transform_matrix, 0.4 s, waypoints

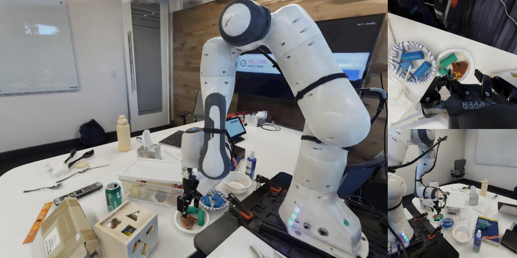R 343 161 69, -4 3 -100, -18 98 4, 73. Camera -93 579 633, 68 -65 -33, -68 -73 4
matrix: -0.983 -0.180 -0.041 0.343 -0.181 0.983 0.031 0.161 0.034 0.037 -0.999 0.069; gripper: 0.073

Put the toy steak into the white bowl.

matrix: -0.993 -0.117 -0.014 0.349 -0.117 0.993 0.033 0.162 0.010 0.034 -0.999 0.017; gripper: 0.072
